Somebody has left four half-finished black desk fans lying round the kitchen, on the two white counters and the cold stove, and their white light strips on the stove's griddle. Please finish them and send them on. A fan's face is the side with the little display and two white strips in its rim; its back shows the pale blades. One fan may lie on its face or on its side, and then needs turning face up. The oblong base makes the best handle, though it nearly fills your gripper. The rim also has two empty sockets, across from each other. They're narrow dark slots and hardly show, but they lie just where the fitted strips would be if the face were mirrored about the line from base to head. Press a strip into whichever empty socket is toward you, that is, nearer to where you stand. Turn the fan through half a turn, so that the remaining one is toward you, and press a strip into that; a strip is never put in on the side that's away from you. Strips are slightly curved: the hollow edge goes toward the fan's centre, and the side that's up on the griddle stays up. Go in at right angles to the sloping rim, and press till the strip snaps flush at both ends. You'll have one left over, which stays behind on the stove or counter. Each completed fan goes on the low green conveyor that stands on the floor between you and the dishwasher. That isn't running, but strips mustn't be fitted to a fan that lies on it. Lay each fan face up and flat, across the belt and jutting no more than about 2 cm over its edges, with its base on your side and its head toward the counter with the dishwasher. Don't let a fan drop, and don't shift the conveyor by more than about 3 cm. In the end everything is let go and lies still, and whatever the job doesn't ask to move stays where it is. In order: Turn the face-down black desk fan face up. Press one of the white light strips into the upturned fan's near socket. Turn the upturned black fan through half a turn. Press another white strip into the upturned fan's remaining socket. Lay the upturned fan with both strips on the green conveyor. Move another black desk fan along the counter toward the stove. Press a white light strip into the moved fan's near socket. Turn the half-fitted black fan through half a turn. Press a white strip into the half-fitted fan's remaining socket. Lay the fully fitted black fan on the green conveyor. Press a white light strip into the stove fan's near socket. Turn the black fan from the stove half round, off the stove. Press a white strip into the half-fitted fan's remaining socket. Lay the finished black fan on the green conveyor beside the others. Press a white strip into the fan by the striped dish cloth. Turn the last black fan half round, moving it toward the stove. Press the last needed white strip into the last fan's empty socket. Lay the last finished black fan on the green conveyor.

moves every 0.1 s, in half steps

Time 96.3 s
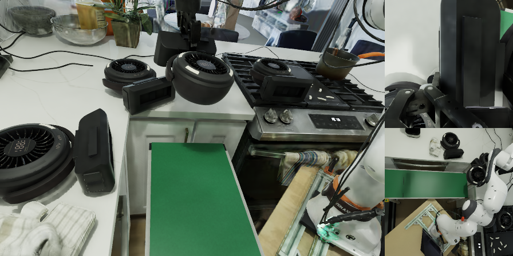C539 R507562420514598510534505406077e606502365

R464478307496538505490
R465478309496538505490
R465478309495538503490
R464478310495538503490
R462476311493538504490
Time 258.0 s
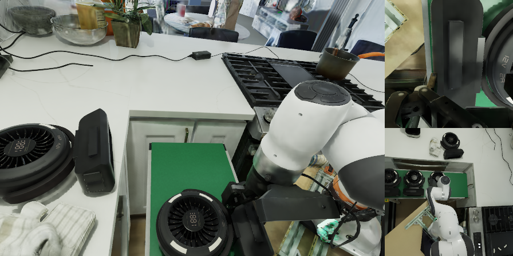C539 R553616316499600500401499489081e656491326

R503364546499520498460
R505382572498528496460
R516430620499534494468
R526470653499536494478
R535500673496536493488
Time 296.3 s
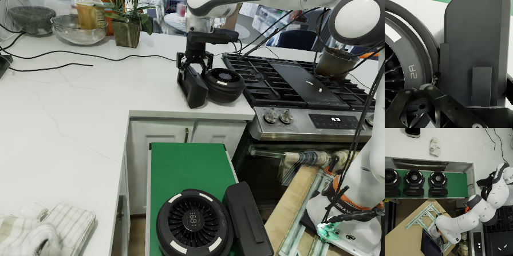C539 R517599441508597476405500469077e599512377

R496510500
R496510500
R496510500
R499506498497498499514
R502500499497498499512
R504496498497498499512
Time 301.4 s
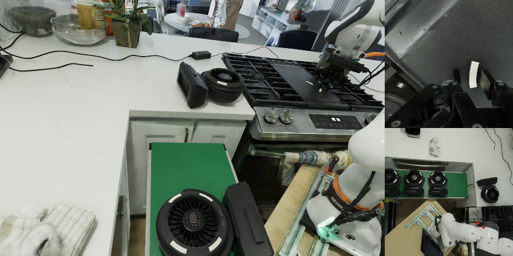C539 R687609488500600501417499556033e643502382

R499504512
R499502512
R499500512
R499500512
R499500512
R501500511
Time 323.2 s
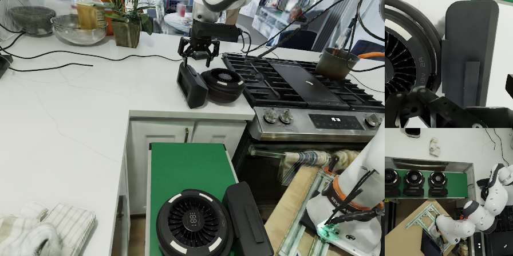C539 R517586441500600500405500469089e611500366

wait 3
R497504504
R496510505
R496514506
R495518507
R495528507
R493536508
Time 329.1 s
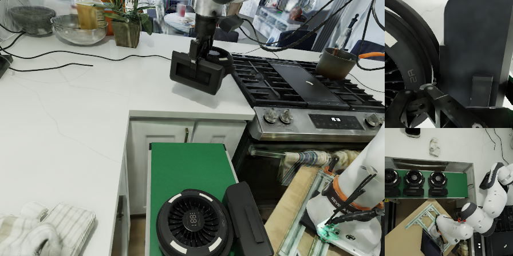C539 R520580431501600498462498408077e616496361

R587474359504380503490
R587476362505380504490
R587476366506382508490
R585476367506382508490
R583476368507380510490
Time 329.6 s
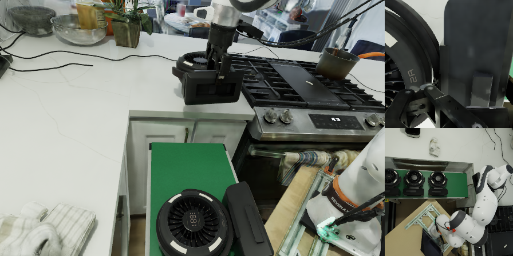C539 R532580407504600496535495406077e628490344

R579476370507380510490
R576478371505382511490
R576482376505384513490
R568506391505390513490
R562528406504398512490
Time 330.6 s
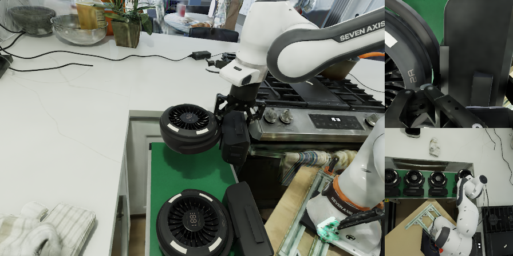C539 R550605376503600499600497497077e646489331

R499660503502454508490
R494620505504468507490
R490582507504480507490
R488534508504488507490
R487502509504492507490
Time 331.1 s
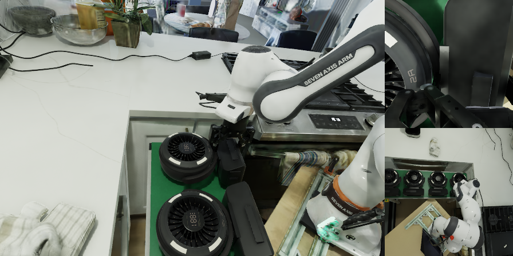C539 R551628376504600497599497511077e633489339

R487482509506494508490
R487476509506494508490
R487474509506494508490
R488476508506494508490
R492476506504496507490
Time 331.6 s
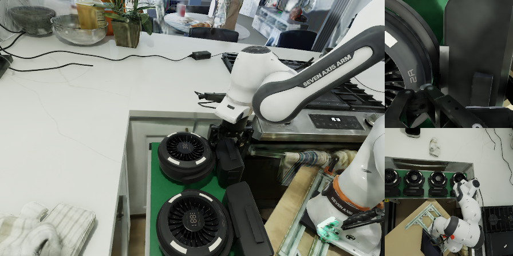C539 R549627376502600499599498513077e633489340

R496480505503498505490
R501488502
R504496500
R508502498
R509506495
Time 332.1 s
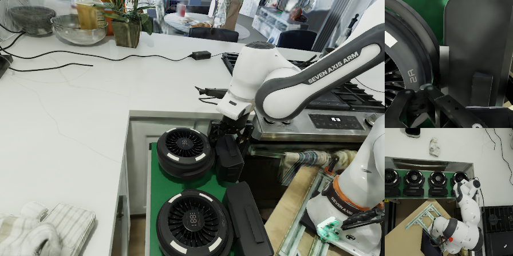C539 R549625377500600500599500513077e635489338

R507506496
R504504498
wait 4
R493508499
R491514500
R491516500
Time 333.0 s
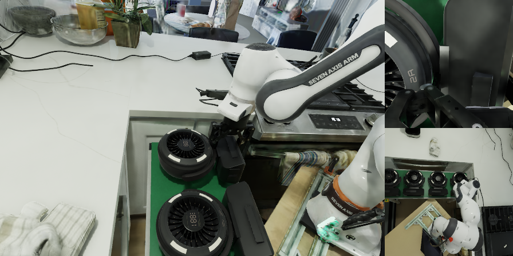C539 R549626377500600500599500513077e635489338

R491522500
R494528501
R494530501
R496532500
R496530500
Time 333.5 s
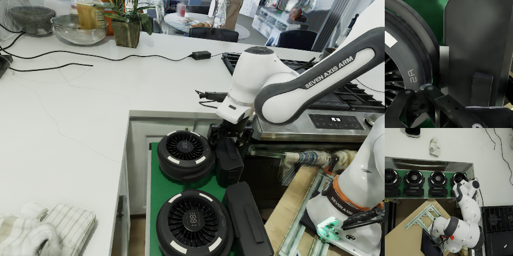C539 R549628377500600500599500513077e633489339

R496528500
R496522500
R496518500
R496514500
R494512501
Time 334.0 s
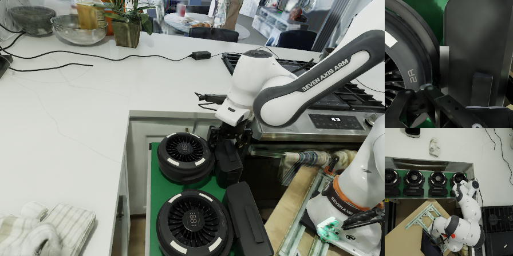C539 R549630377500600500599500513077e631489340

R496512500
R496512500
R496512500
R496508500
R496504500
R496502500
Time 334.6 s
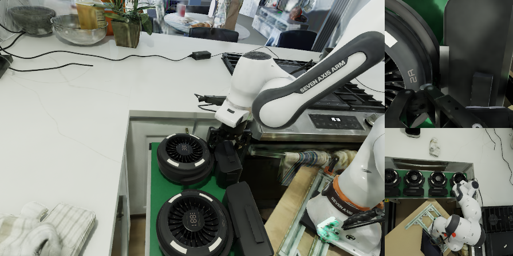C539 R549631377500600500599500513077e630489341

R496502500
R497500499502500499514
R497498499502500499512
R499496498500500500512
R504496495499500498506
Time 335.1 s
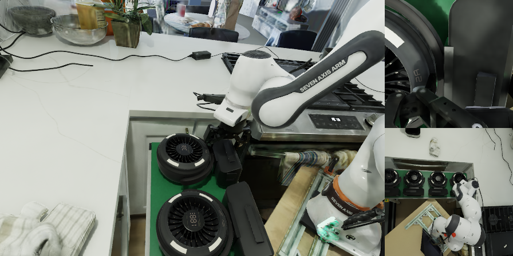C539 R547630377499600501599501514089e631489341

R509484495
R510468497
R510432497
R513400495
R513378495
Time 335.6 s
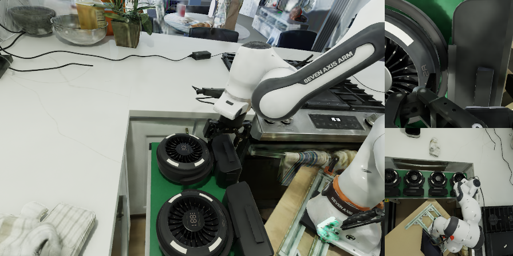C539 R545623378499600501599501514089e634489339

R519370493
R529394490
R532422488
R532460488495502496500
R529486487495502494500
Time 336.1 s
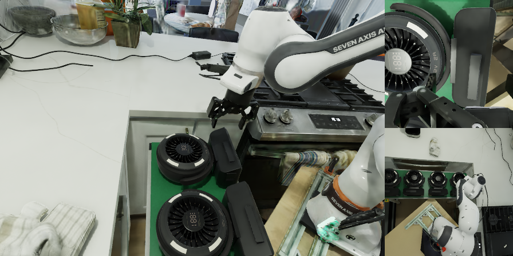C539 R545605379497600502599502514089e645489333

R528500488495502494500
R528506488495502494500
R526506489495502494500
R526506489495502494500
R522504491495502496500
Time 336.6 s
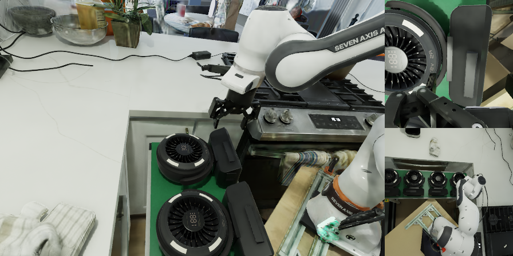C539 R547605378499600501599500514089e646489332

R516502492
R510500493
R506500495
R503500496
hold
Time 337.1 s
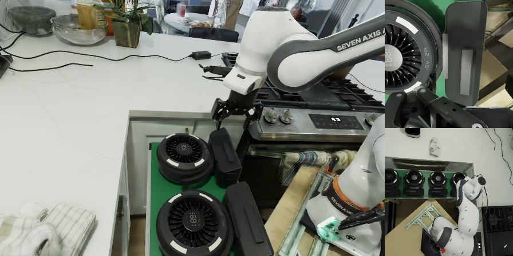C539 R549605377500600500599500513089e647489332

hold
hold
hold
hold
hold
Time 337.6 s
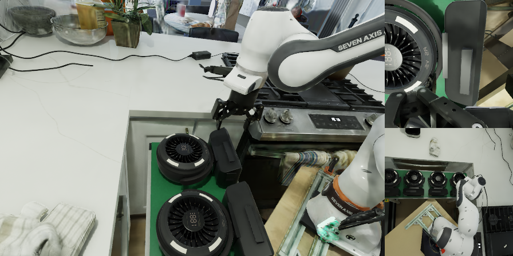C539 R549605377500600500599500513089e647489332

hold
hold
hold
hold
hold
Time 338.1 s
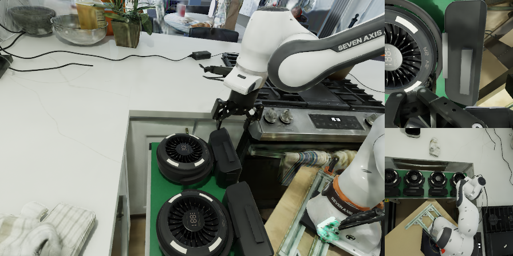C539 R549605377500600500599500513089e647489332

hold
hold
hold
hold
hold
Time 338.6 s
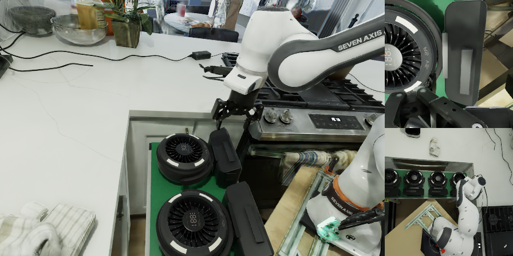C539 R549605377500600500599500513089e647489332

done
